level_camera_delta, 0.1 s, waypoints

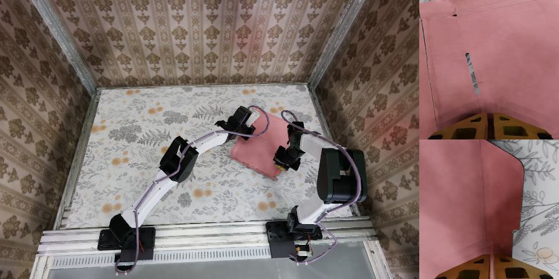R 312 914 424, -13 99 5, 85 13 -51, 0. L 202 920 626, 55 66 51, 69 -2 -72, 0. Camera 935, 1 86 52, 100 -1 0

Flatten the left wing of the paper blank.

R510504498495498488501 L480508512499494505500
